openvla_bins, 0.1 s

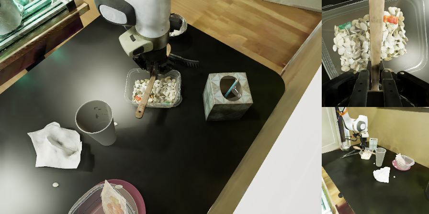R -21 -109 781, 0 45 89, -96 -26 13, 16. Camera 723, 0 -45 -89

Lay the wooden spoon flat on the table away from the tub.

123 121 122 128 127 125 0
